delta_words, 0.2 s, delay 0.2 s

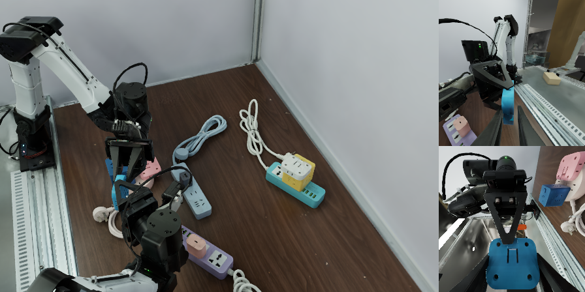R -194 693 513, -62 2 78, -2 100 -4, 64. L -200 686 551, -7 1 -100, -100 -2 7, 24. Camera 896, 0 73 69, 100 0 0

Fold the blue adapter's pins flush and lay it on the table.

R up 2 away 1 tipaway 0 close 41 L right 3 down 4 away 2 tipaway 1 ccw 8 close 1
